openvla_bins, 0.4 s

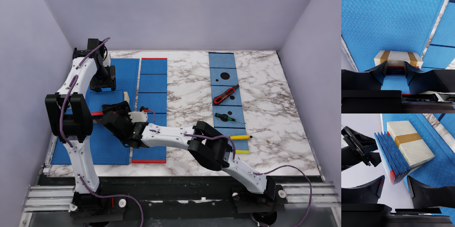R -257 1 861, -38 -48 79, 19 80 58, 69. L -291 -109 932, -4 19 98, 99 -9 6, 49. Camera 851, 0 -49 -87

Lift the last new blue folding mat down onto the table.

128 128 127 128 128 128 221 128 129 127 128 129 128 159
